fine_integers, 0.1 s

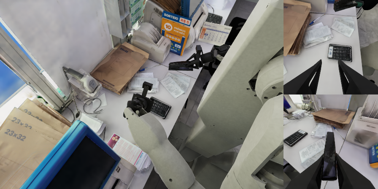R 283 -294 113, 77 43 -47, 47 -88 -3, 30. L 369 72 138, 8 -66 -74, -99 -11 0, 45. Camera 189 415 843, 27 -44 -86, -86 -51 -1
28322,-29384,11322,-24096,-5866,-14355,3022,36930,7235,13837,19081,-17061,7345,4535

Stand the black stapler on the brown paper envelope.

31474,-27609,12881,-24036,-6030,-14592,0,38042,6444,16555,18508,-16100,8405,3083
